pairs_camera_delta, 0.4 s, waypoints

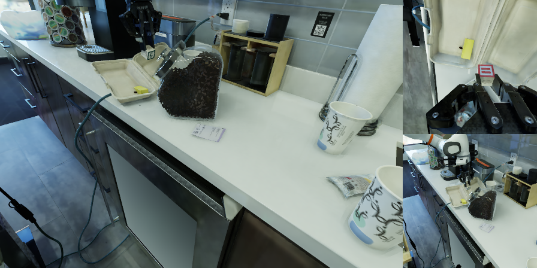R -170 -279 617, 4 83 55, 61 -46 64, 29. Camera 303, 8 -82 -57

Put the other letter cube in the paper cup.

position x=+104 y=-96 z=+98 rotation rx=+7.1 ry=-12.4 rz=-11.9 grip=-29
